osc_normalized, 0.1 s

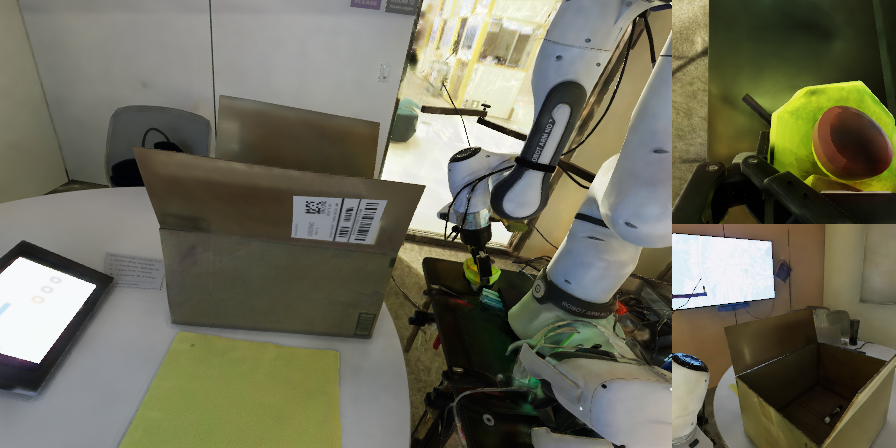R 72 -196 125, -44 1 -90, 2 100 0, 79. Camera 467 527 628, 1 -86 -52, -98 -10 15

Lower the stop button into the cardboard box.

[0.014, 0.001, 0.075, -0.001, 0.003, -0.004, -0.38]
